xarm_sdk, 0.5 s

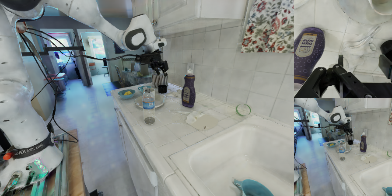R 698 17 210, 44 4 -90, -10 99 -1, 62. Camera 217 -602 376, 46 80 -38, 85 -52 -7
arm.set_servo_cartesian([697.5, 16.6, 209.6, -179.6, 26.1, -173.9])
arm.set_gripper_position(603)

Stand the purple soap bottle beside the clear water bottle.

arm.set_servo_cartesian([722.1, -48.4, 226.5, -180.0, 33.0, -177.1])
arm.set_gripper_position(601)
